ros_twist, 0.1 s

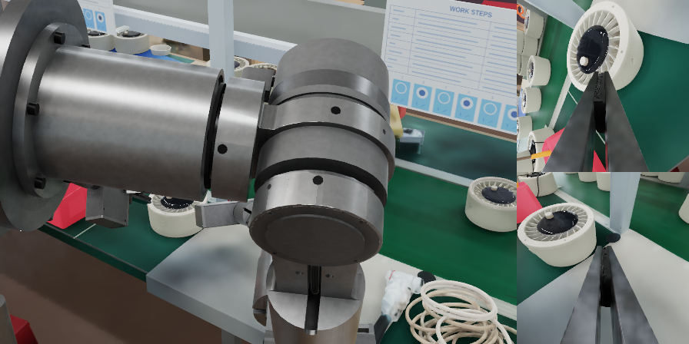R 658 -108 100, 66 56 -51, 62 -78 -5, 0. L 609 72 108, 71 -18 -68, -69 -32 -65, 0. Base. Camera -378 -628 887, 79 34 -51, 39 -92 0

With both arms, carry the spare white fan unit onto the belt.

right_twist: {linear: {x: 0.000, y: 0.000, z: 0.000}, angular: {x: 0.00, y: 0.00, z: 0.00}}
right_gripper: {position: 0.000}
left_twist: {linear: {x: 0.000, y: 0.000, z: 0.000}, angular: {x: 0.00, y: 0.00, z: 0.00}}
left_gripper: {position: 0.000}
cmd_vel: {linear: {x: 0.048, y: -0.017}, angular: {z: 0.08}}
